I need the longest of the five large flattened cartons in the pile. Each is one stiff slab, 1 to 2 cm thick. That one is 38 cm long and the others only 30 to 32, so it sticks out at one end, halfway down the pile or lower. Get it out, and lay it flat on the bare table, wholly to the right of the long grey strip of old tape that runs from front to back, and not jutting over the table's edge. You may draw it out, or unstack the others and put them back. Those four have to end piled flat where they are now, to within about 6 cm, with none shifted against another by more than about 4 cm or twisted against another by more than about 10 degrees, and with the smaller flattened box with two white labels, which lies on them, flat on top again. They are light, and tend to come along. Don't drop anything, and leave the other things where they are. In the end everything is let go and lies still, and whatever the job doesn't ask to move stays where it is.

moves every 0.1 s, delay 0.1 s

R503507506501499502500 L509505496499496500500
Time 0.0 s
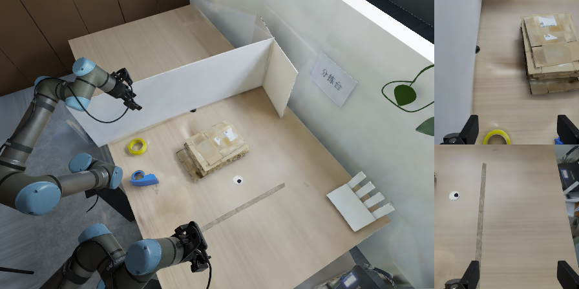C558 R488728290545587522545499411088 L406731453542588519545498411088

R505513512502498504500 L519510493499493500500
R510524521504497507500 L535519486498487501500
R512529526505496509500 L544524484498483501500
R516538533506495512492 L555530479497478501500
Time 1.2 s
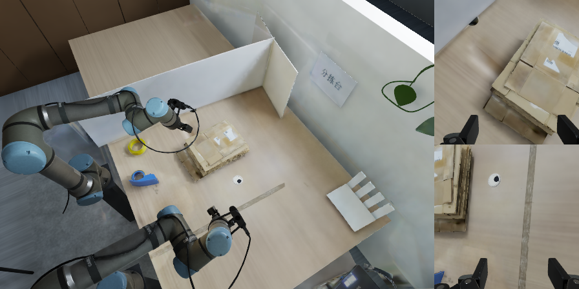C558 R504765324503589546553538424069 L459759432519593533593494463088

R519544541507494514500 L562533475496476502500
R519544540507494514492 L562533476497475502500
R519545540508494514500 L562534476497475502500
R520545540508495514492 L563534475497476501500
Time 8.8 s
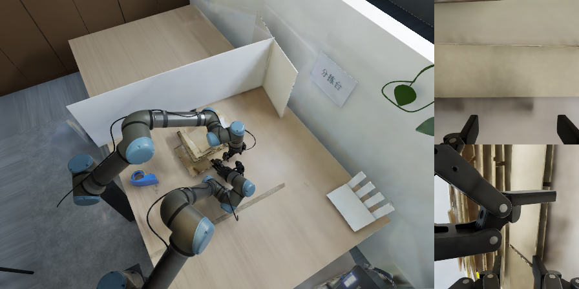C558 R494826421444544570523590463038 L525831430499600502585500553088

R498504503500501500475 L500498501
R499504501500500500463 L500498501
R499503501500500500479
R499502500500500500487
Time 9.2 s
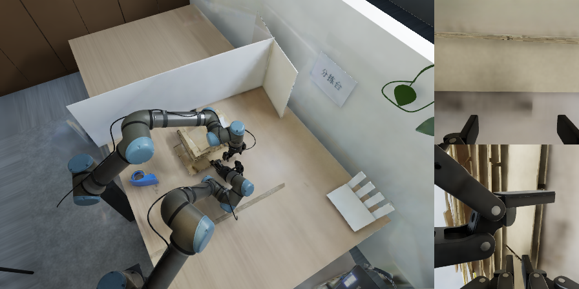C558 R493827422444544571523590463007 L525831431499600502585500553088

hold
hold
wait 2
R503500495 L491500505503500502500
R506499491 L483501510506501505500
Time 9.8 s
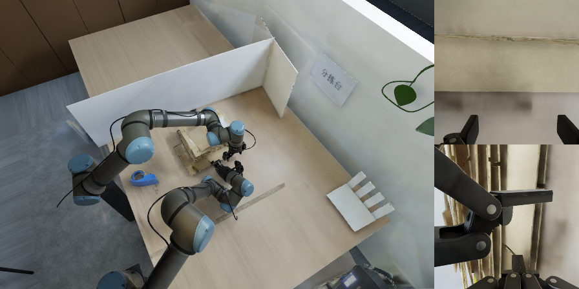C558 R493827422444544571523590463000 L525830431499600502585500553088

R506497491499500501516 L471502517511502508500
R505495495500500501516 L466503519514503509500
R503495497500500500537 L465503519515503508500
R503496498501500500525 L469502518513503507500
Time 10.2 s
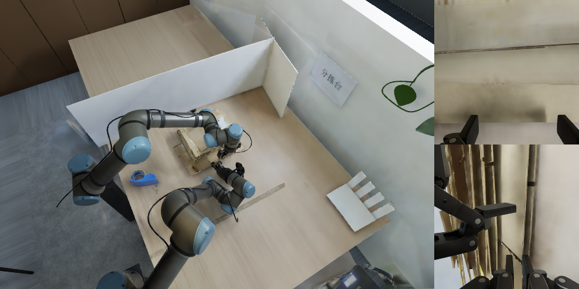C558 R494827419444544570522590462015 L515831437490598516586500551088

R502497499500500500521 L478501514508502505500
R502497499500500500508 L484501511505501503500
R501498500 L490501508
R501497500 L491501509
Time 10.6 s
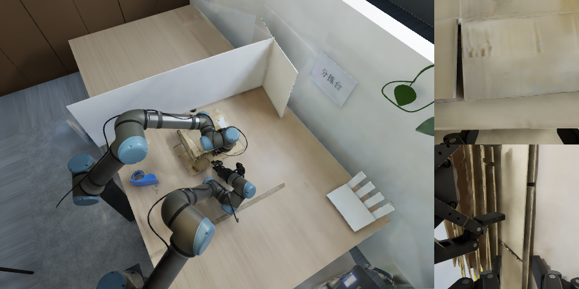C558 R494827419444544570522590461038 L507831442485595527587500549088

R501497500 L492500510
R501497500 L492500511
L492500512
L492500513
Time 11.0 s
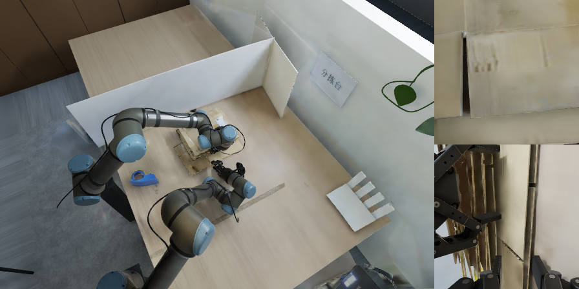C558 R495827419444544570522590462038 L504831446485595527587500549088

L493500512
L493501512
L503501502498500499500
L512501493496500498500
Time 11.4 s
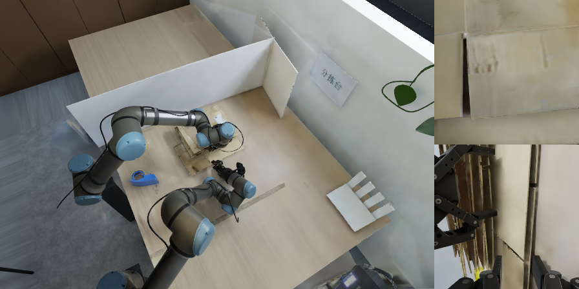C558 R495826419444544570522590462038 L502831450485595527587500549088

L527500479493500496500
L534502472491499495500
L540502467489499494500
L541503467489499494500
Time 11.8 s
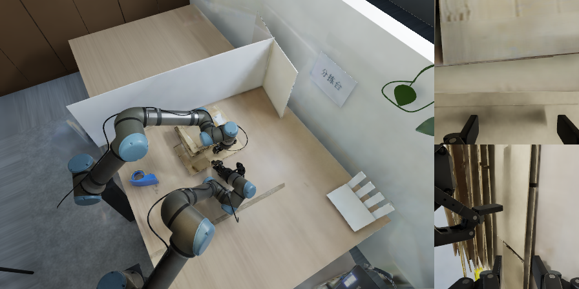C558 R495826419444544570522590462038 L511831443490598518587500549088

L534507472491499495500
L528510477492499496500
L514517488495499498500
L506521495497500499500
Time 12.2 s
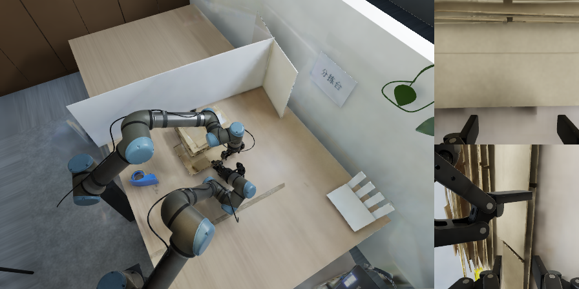C558 R495826419444544570522590462038 L523832433497600506586500550088

L498518502
L496512504
L496506505
L496504505
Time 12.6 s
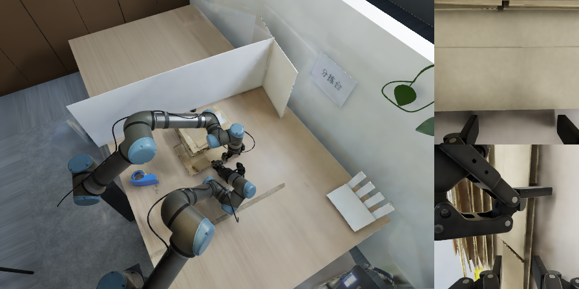C558 R495826419444544570522590462038 L524837434497600505586500550088

L497502504
L497501504
L498498503
L497496503
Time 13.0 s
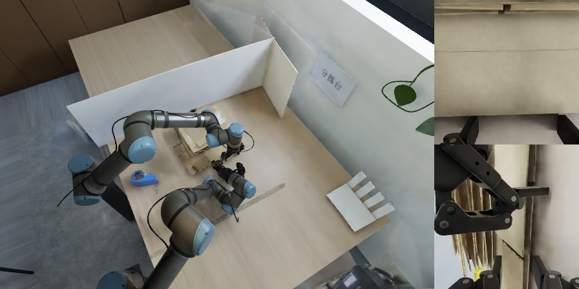C558 R495826419444544570522590462038 L523837435497600505586500550088

L497494503
L497494503499500500500
L498493503
L498493502498500499500
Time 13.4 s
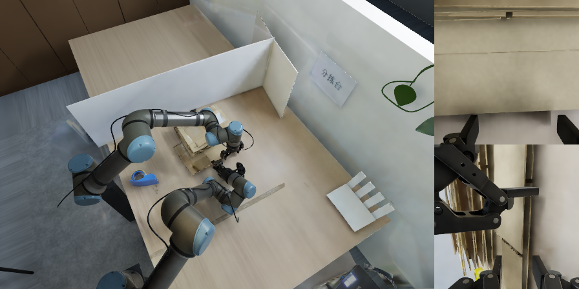C558 R495826419444544570522590462038 L522835436497600504586500550088

L499493502
L499493502
L499495502
L499496502
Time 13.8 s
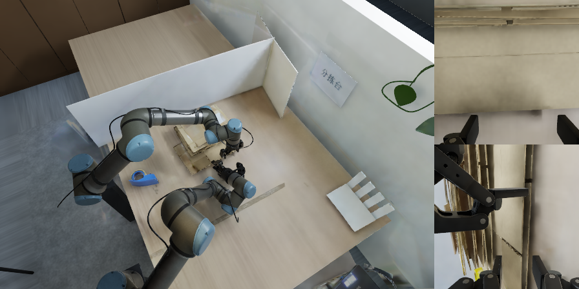C558 R495826419444544570522590462038 L521833437498600503586500550088

hold
hold
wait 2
R497500498499501499500 L496489498500505499500
R495499495498501498500 L493477497500511498500
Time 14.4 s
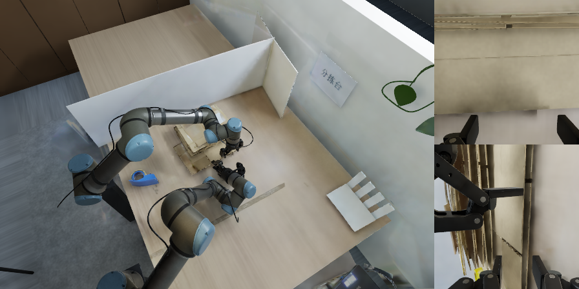C558 R495826419444544570522590462038 L521832437498600503587500550088

R491498492496501497500 L487459495501519497500
R490498492496500496500 L485450494502524497500
R487498490494501495500 L475446493503529496500
R486498489494501494500 L468449494503531496500
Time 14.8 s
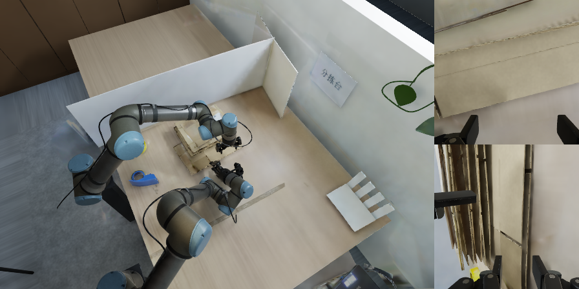C558 R492826416447549569525587457038 L516817435502600504596497527088

R483497489493501494500 L455461497503532496500
R481499490493501493500 L448471501503532496500
R478500491491502493504 L437483503503532496500
R476502491491502492500 L433488504503532495500
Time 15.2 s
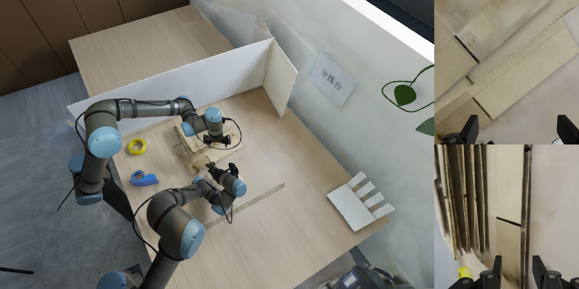C558 R486825412452560565531580449038 L499804435510599505599491486088

R475503494491502492505 L430492505503531496500
R475504495491501492500 L431491505503532496500
R477504497492501493500 L431492506503532496500
R479504496492501494500 L431492505503532495500
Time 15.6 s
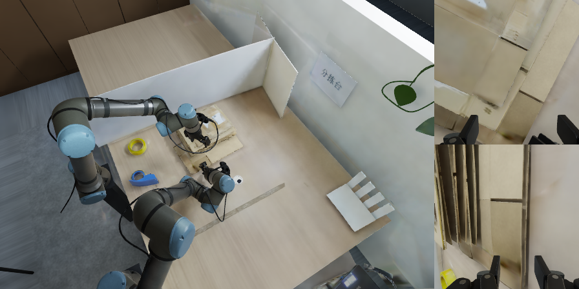C558 R477826410460571558538570440043 L473800437517599503584488447088

R481504497494502495500 L437500507503531495500
R482504498494501495500 L443507508503532496500
R485504498495501496500 L455526513500521496500
R486503498495501496500 L462539516497510496500
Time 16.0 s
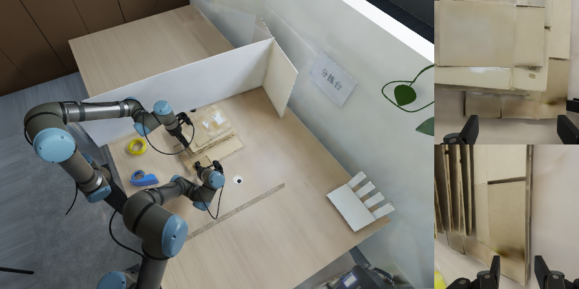C558 R471827409466578553541562434043 L451801440523597499556486418088

R489502498496501497500 L476550517494501496495
R490502499497500497500 L485552516495501497495
R495502499 L495547512495500497495
R497502499 L498541507496500498500
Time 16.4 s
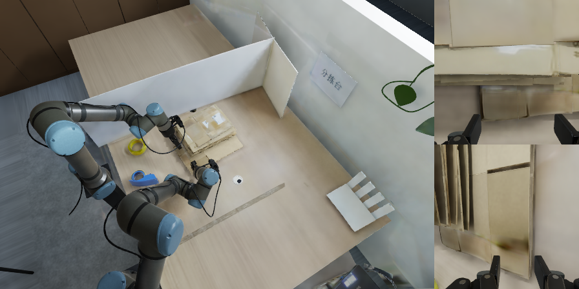C558 R467827408470582549543558430043 L442818446527596492551478417083

L501534503497500498500
L502531501
L501518501
L500508500
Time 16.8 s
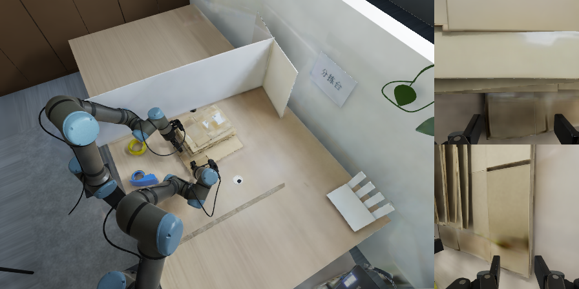C558 R467828408470582549543557430043 L442830447530595489551475417083

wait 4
R499501500499500500500
R499502500498500499500 L500502500
R499502499497500499500 L500503500
R499501500497500498500 L500503501
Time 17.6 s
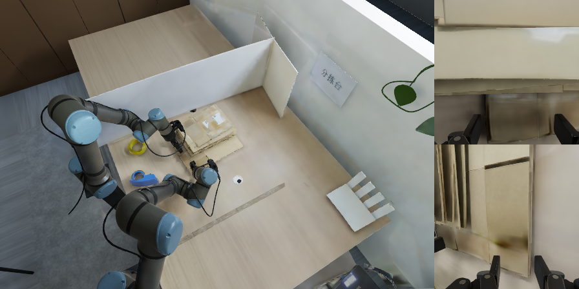C558 R466829408471583547544556429043 L442831447529595489551475417083

R499500500497500498500 L499502501
R499501501
R500501501498500498500 L500502500
R500501501498500498500 L500502500
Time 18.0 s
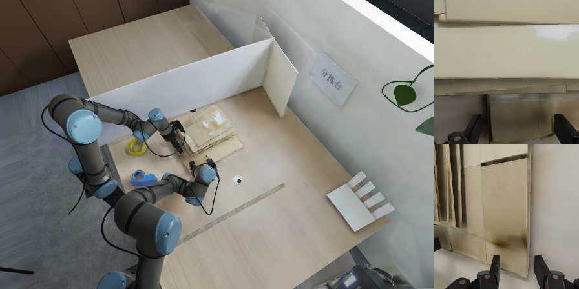C558 R466829408472585544545552427043 L442832447529595489551475417083

R500502501497500498500 L500503500
R500500501497500498500 L500502500
R500500501498500498500
R500499502 L501501499
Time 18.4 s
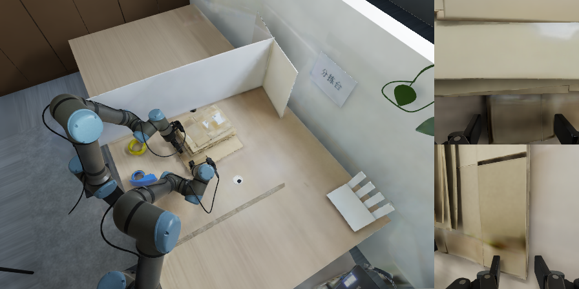C558 R466830408474588541546548425043 L442833448529595489551475417083

R500499503499500499500
R499499502
R499500502 L501500499
R499499502
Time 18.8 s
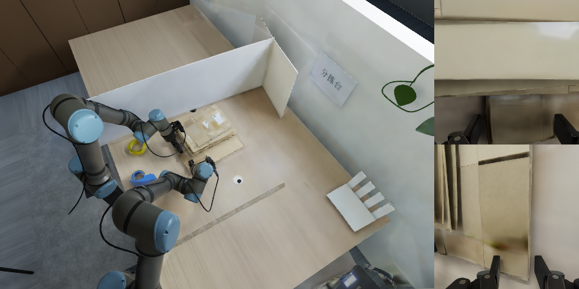C558 R466831408475589540547547425043 L442833447529595489551475417083

R500499502 L501500498
hold
R500499501
hold
L500500499
R500499501
R500500502 L501500499
R499500501
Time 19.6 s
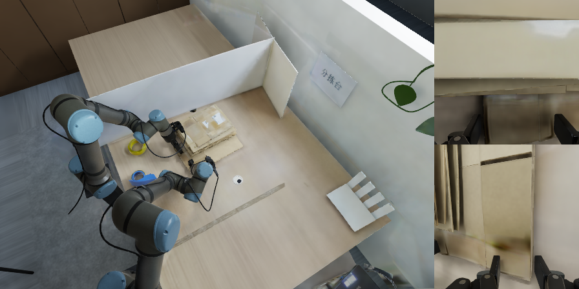C558 R465830409476588540547547425043 L442833447529595489551475417083

hold
R499501500 L501500500
L501500499
R499500501
hold
L501500499
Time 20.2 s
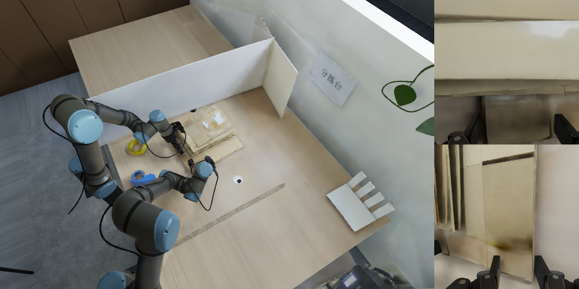C558 R465830409476588540547547425043 L443833446529595489551475417083

R500500501
hold
R499501501
L500500499
R499500501
L501500499
L500500499
R499500501 L501500498
hold
R499500502
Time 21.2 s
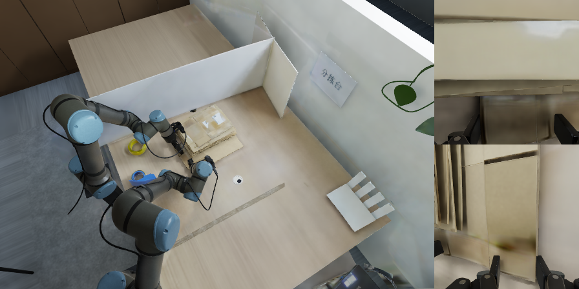C558 R465830410475588540547547425043 L443833446529595489551475417083

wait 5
L500500499
hold
R500500501 L501500499
hold
R499500501 L501500498
R500500500 L500500500
hold
hold
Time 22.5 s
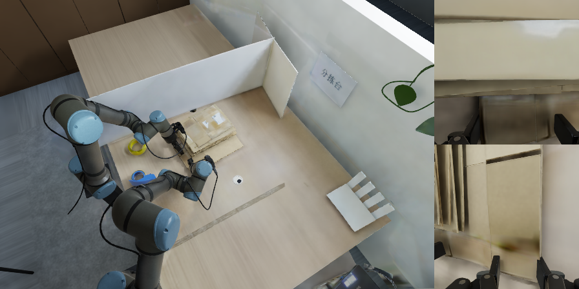C558 R465830411476589540547547425043 L443833445529595489551475418083

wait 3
L501500499
R500500501
hold
R499498501499500499500
R499496501 L501499499498500499500
R499493501497500498500 L501498499497500498500
R500491501497500498500 L501498499496500498500
R499491501498500498500 L500498499498500498500
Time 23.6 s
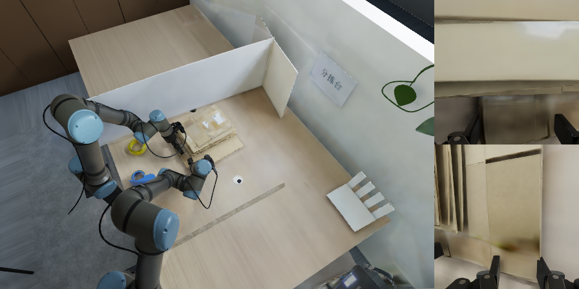C558 R464830410477590537547544423043 L443833445531594487550472418083

R499492501499500499500 L500498499498500498500
R499494502
R499496502
R500497502
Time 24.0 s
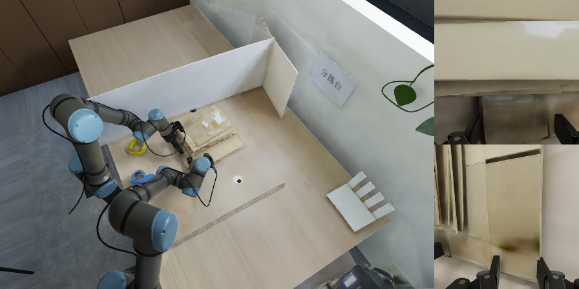C558 R464828410478591535548541422043 L443832445532593485550469419083

R500497501
R500497501
R499498501
R499498501
R499498501
R499498501
R499498502 L501499499
R501498499 L503499496
R502497496 L505499492
R506497491 L508499487
R507496488 L510499485
R511497482 L514500479
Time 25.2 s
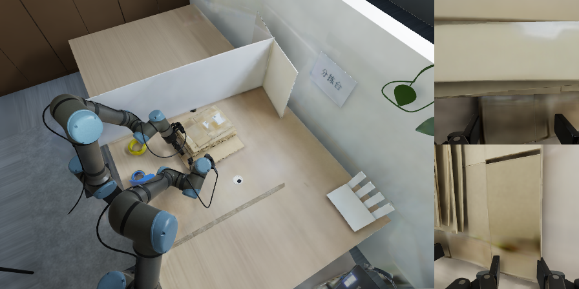C558 R466828408478591535548541422043 L445832442532593485550470419083

R513496477500500500500 L516500475
R517496472 L520500470
R518496471 L520499468
R518496471 L521499468499500499500
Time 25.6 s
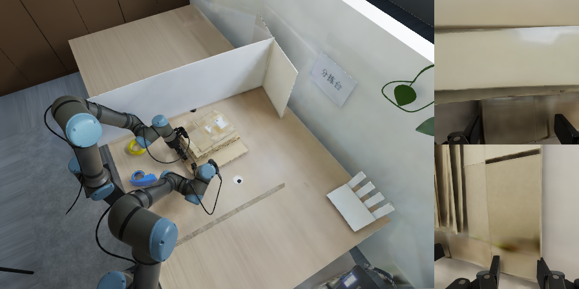C558 R472828399479591535547541422043 L451832433532593485550470419083

R517496472500499499500 L520499469
R514496476 L518499474
R512497480 L515499477
R509495484 L512498482499501499500
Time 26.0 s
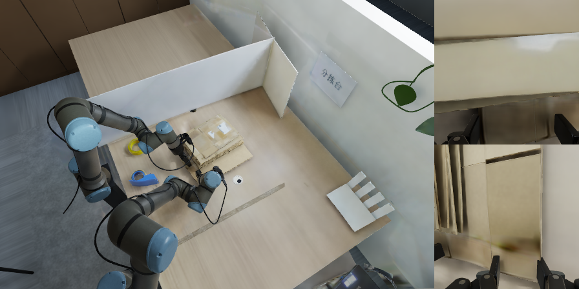C558 R478827389479592534548540422043 L457832423533593484550469419083

R508494486499500500500 L511498484
R506490489497500499500 L510497486496500498500
R505488492496500497500 L509496488495500497500
R504484495495500496500 L507495490494500496500
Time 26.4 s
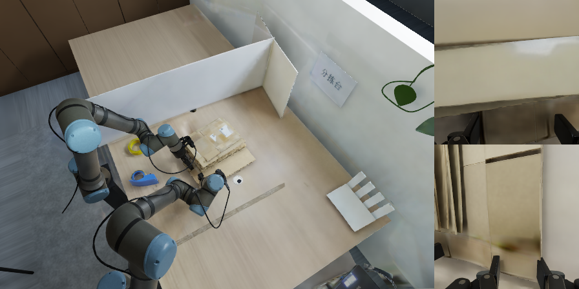C558 R481825383480593531548537421043 L460831418534592482549466420083

R502484497495500496500 L506496492494500496500
R502486497495500497500 L505497492494500496500
R502488496496500497500 L505497492495500497500
R505492492 L507498488497501498500
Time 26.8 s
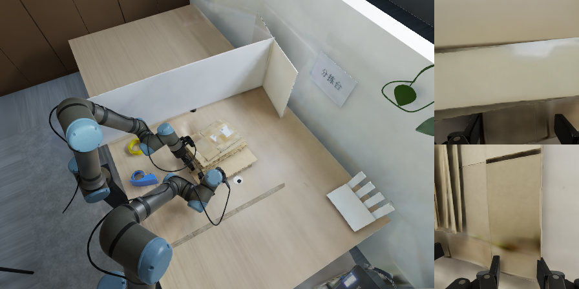C558 R482821381484596525550529418043 L462830415538589475548458423083

R507495489 L509499485
R510498484 L513499480
R511498481 L514499479
R513498478 L517499476
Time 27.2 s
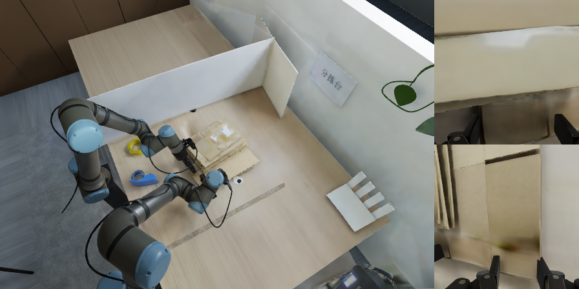C558 R486820376486596523550527418043 L465830410538588473547456423083

R514498476 L517499474
R516498473 L520499470
R517498471 L520499468
R518498470 L522499467
